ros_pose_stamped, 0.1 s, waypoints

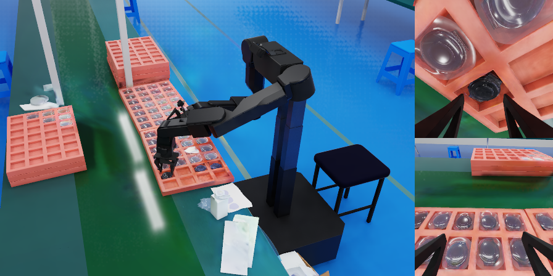R 446 -223 124, 94 3 -34, 4 -100 2, 99. L 548 42 44, 6 8 -99, -82 58 0, 52. Camera 862 1487 1235, -28 -78 -56, -94 34 0
right_pose: {position: {x: 0.4462, y: -0.2227, z: 0.1237}, orientation: {x: -0.818, y: -0.019, z: -0.575, w: 0.004}}
right_gripper: {position: 0.0990}
left_pose: {position: {x: 0.5479, y: 0.0421, z: 0.0436}, orientation: {x: -0.458, y: 0.887, z: 0.022, w: 0.045}}
left_gripper: {position: 0.0523}

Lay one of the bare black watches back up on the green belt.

left_pose: {position: {x: 0.5480, y: 0.0427, z: 0.0411}, orientation: {x: -0.449, y: 0.892, z: 0.024, w: 0.048}}
left_gripper: {position: 0.0522}
